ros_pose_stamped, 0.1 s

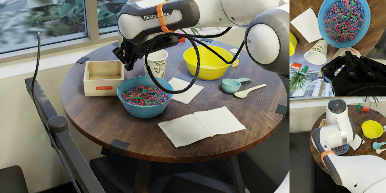R 669 200 128, 30 9 -95, -28 96 0, 6. Camera -415 506 759, 79 -26 -55, -31 -95 0
pose: {position: {x: 0.6692, y: 0.2004, z: 0.1280}, orientation: {x: -0.140, y: 0.977, z: 0.024, w: 0.159}}
gripper: {position: 0.0061}

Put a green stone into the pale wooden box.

pose: {position: {x: 0.7172, y: 0.2230, z: 0.1254}, orientation: {x: -0.140, y: 0.979, z: 0.021, w: 0.144}}
gripper: {position: 0.0002}
